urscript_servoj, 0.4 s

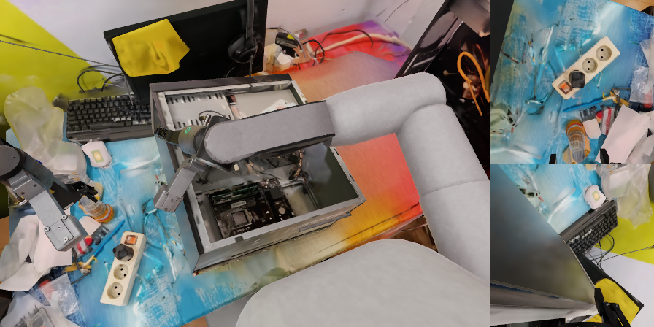R joints 91 18 -94 -99 -20 36 56, 512 99 276, 67 31 -67, 37 65 66, 33. L joints -124 51 136 -82 -8 -50 -71, 443 337 228, -1 1 -100, -34 94 1, 59. Camera 119 68 832, 42 -18 -89, -39 -92 0
servoj([1.5885, 0.3155, -1.6325, -1.7221, -0.3518, 0.6233, 0.9817]) # right
rq_move(137) # right
servoj([-2.1656, 0.8930, 2.3758, -1.4236, -0.1481, -0.8684, -1.2310]) # left
rq_move(40) # left

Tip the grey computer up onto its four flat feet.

servoj([1.5985, 0.4109, -1.5594, -1.7849, -0.3533, 0.6153, 0.9452]) # right
rq_move(255) # right
rq_move(37) # left
